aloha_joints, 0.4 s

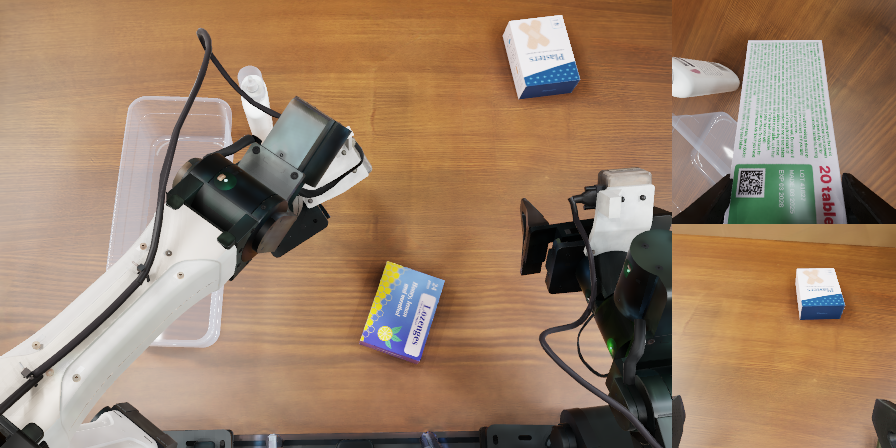R joints 8 31 27 -25 2 0, 252 -227 203, 87 6 -49, 7 -100 0, 96. L joints -38 82 65 -50 -14 24, 285 84 171, 44 -5 -90, -77 -53 -35, 50. Camera 6 38 904, 31 -2 -95, -2 -100 1
[-0.665, 1.427, 1.127, -0.873, -0.237, 0.412, 0.52, 0.135, 0.535, 0.468, -0.444, 0.039, 0.005, 1.00]

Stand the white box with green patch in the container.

[-0.609, 1.358, 1.283, -1.113, -0.265, 0.661, 0.50, 0.135, 0.535, 0.468, -0.444, 0.039, 0.005, 1.00]
